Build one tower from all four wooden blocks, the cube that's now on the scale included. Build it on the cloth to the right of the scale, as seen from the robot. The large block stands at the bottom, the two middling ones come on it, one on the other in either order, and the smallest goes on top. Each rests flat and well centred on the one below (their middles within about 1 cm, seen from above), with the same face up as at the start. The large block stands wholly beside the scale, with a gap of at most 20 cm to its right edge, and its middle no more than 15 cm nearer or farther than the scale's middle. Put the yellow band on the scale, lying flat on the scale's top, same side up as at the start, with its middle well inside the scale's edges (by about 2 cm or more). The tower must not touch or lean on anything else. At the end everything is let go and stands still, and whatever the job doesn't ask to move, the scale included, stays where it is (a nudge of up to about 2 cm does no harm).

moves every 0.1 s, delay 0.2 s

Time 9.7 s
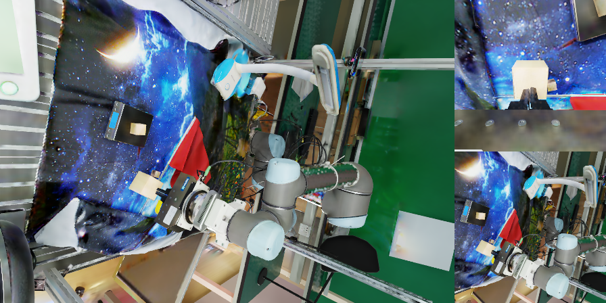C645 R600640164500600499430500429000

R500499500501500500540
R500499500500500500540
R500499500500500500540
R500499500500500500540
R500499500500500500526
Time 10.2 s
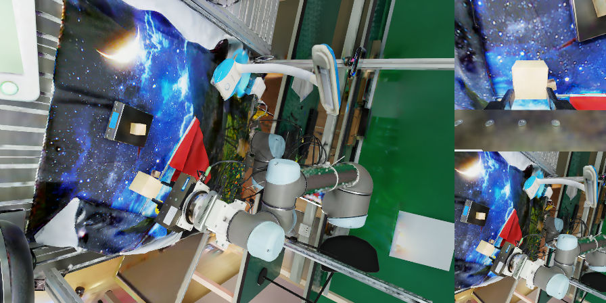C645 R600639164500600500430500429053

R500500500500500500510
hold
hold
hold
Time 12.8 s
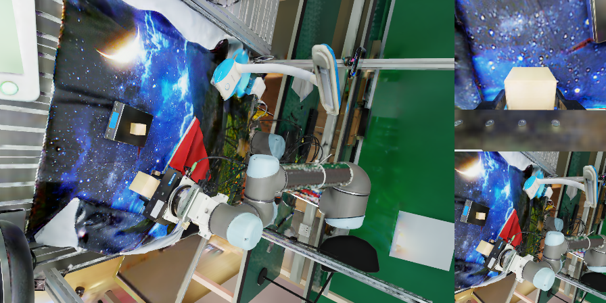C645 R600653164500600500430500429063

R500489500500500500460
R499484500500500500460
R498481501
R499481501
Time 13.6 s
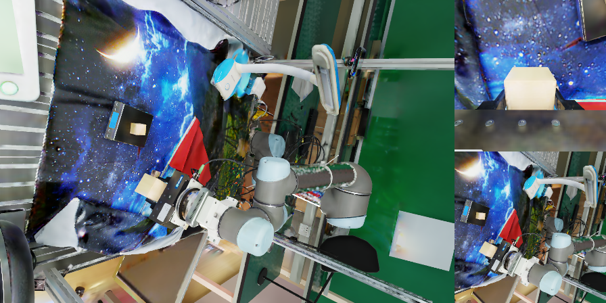C645 R601645164501600500430500429060

R499481500
R499481500
R500485500
R499491500
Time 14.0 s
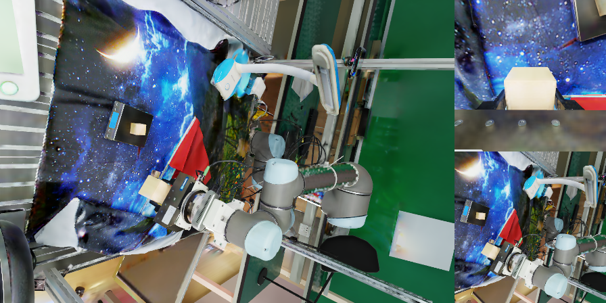C645 R601640164501600500430500429060

R499497500
R499498500
hold
R499498500
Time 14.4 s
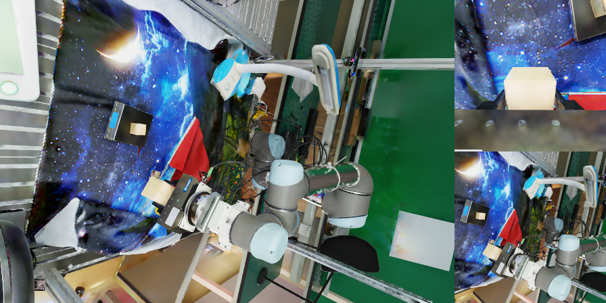C645 R600637164500600500430500429060

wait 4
R499499504
R497499515500498500490
R495499531500494500490
R493500548500491500490
R492499562500489499490
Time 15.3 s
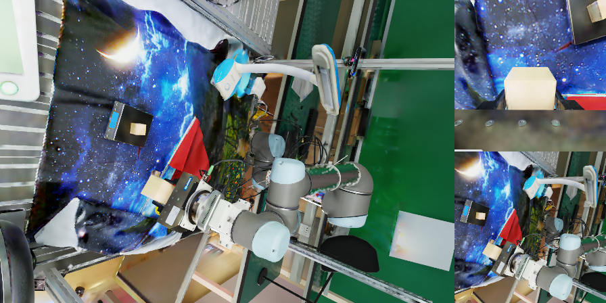C645 R600637165500600500430500428060

R493498573500488499490
R497498580500486499490
R502499585500485500490
R506500587500485500490
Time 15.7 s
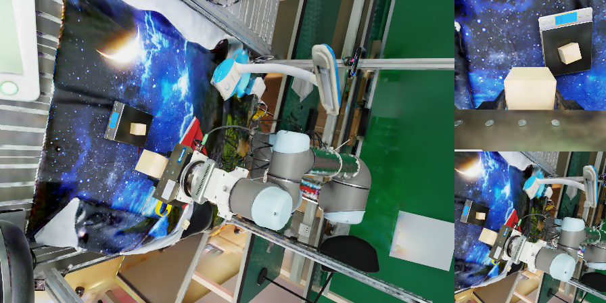C645 R597635190500600500442500418060

R509500586499486500490
R513500580499487500490
R515500572500488500490
R515500561500489499490
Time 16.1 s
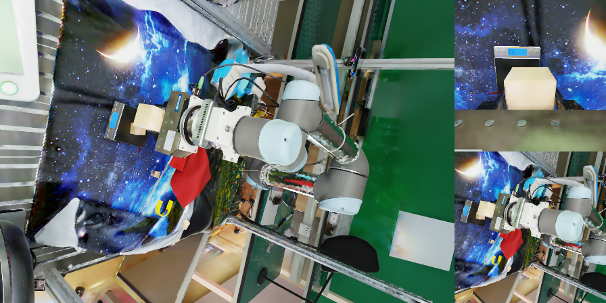C645 R600634222500600500459500409060

R513501547500492499490
R509502529500495499490
R505502512
R501502504
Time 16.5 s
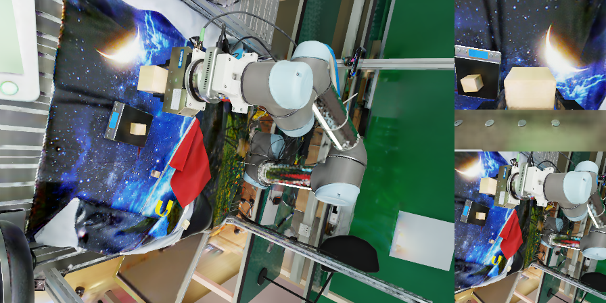C645 R605634242500600500470500404060

R500502501
hold
hold
hold
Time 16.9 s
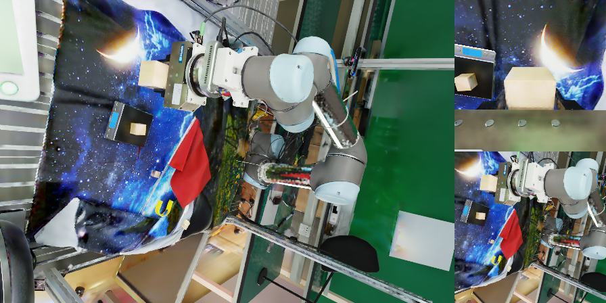C645 R605634244500600500472500404060

hold
R500506500
R500512500
R500517500
R500517500
R501517500
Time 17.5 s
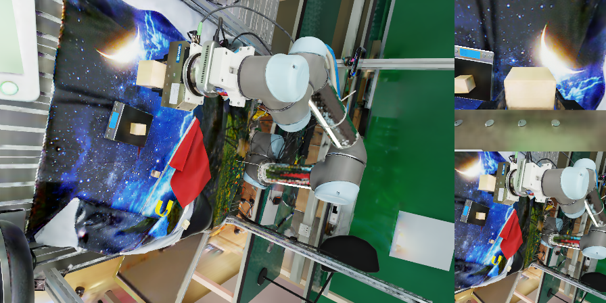C645 R605637245500600500472500404060

R501516499
R501516499
R500517499
R500517499
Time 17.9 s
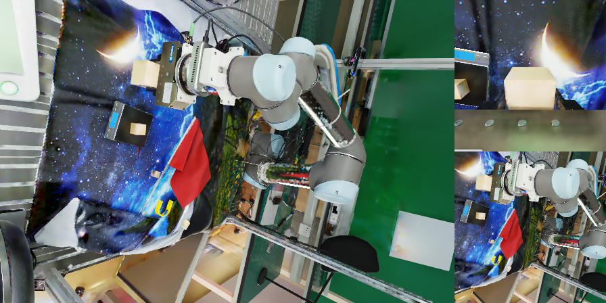C645 R605643245500600500472500404060

R500517499
R500517499
R501517499
R501512499
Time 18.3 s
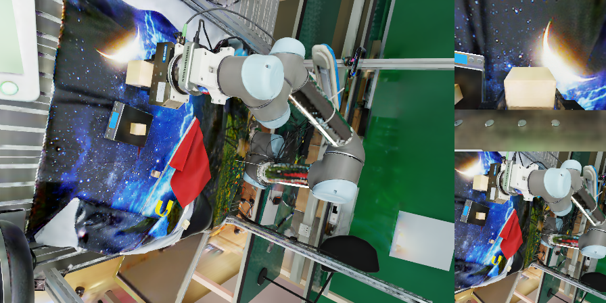C645 R605648245500600500472500404060

R501508499
R500504499
R500503499
R500502499500500500519
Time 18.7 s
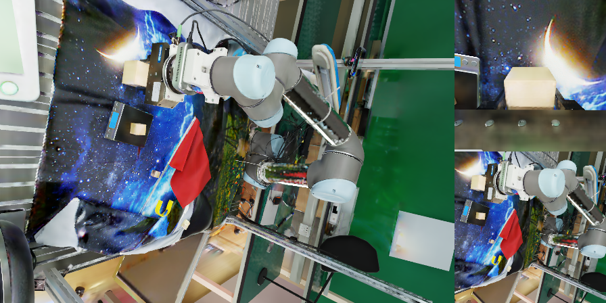C645 R605652245500600500472500404060

R500501499500500500519
R501501499500500500515
hold
hold
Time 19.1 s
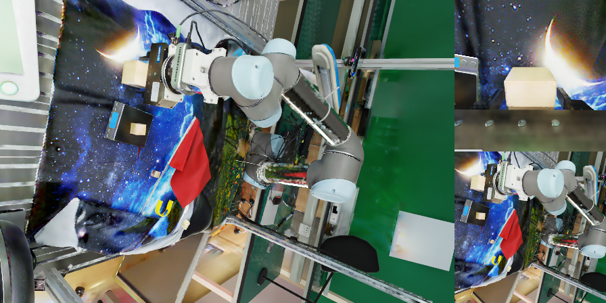C645 R605653245500600500472500404076

hold
hold
R500493500
R500488500
R500483500
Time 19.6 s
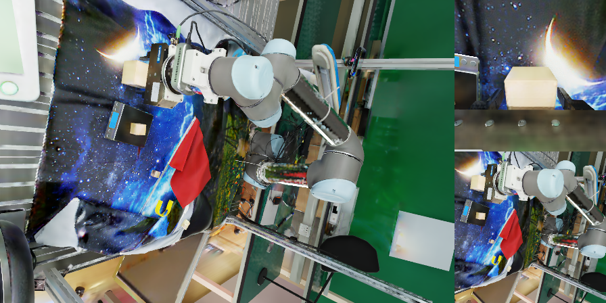C645 R605653244500600500472500404077

R499483501
R500483501
R500483500
R500488500
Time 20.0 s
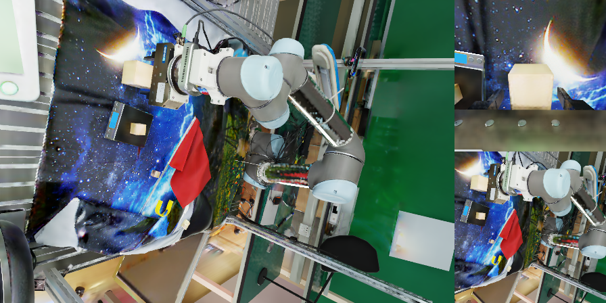C645 R605647244500600500472500404077

R499489497
R499489494500499500500
R498485491
R498485491500498500500
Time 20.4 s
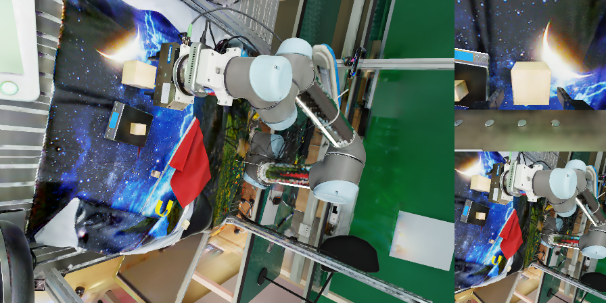C645 R605643244500600500472500404077

R499490494
R500496497
hold
hold
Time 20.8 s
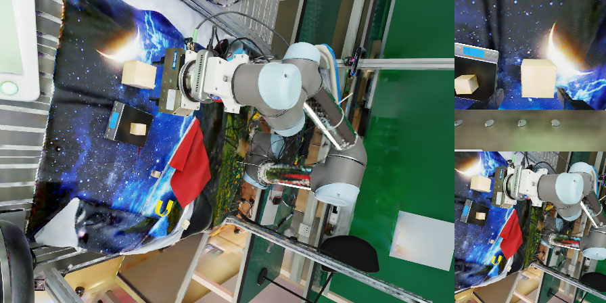C645 R605639241501600500473500404077

hold
R492503466
R483510404500497500500
R483513379500496500500
R492508423
R498502478
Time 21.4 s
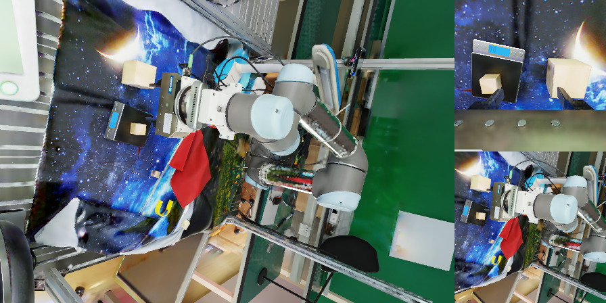C645 R601641221501600500475500403077

hold
hold
hold
R500506501500500500480
R500513500500500500480
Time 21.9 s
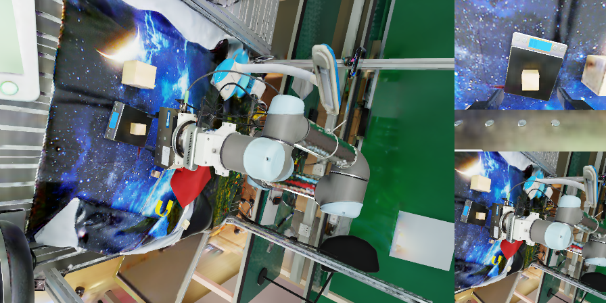C645 R600642209500600500477500403077

R500517500500500500490
R500517500
R500515500
R500515500
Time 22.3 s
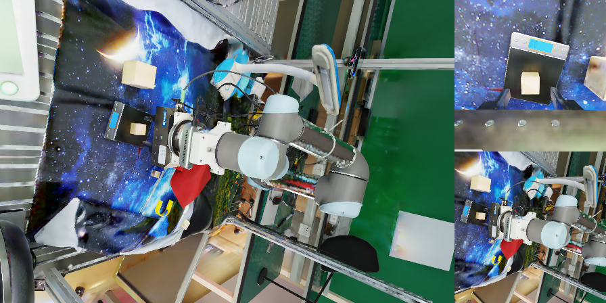C645 R599646209500600500477500403058

R501513500
R501512500
R501511500
R500510500
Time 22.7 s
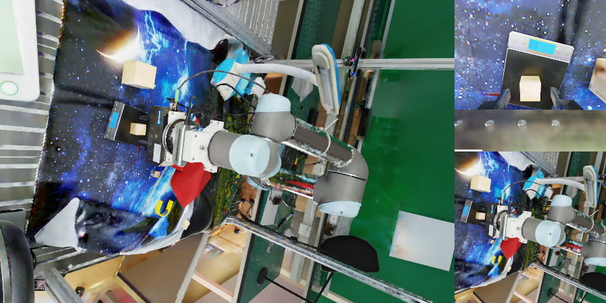C645 R599650209500600500477500403058

R500507500
R500505500
R501505500
R501504500499500500474
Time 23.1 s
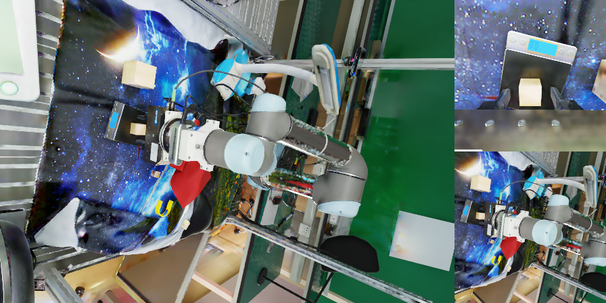C645 R599653209500600500477500403058

R500503500499500500474
R500502500500500500487
hold
hold
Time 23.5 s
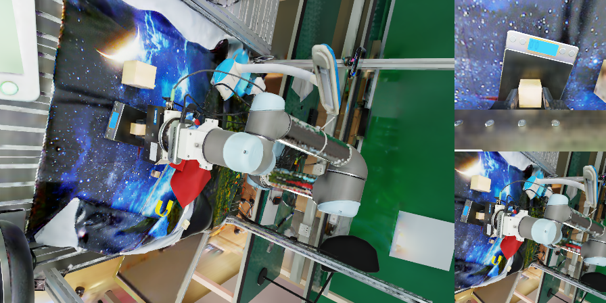C645 R599654209500600499477499403034

hold
hold
R500499499500500500467
R500498500500500500467
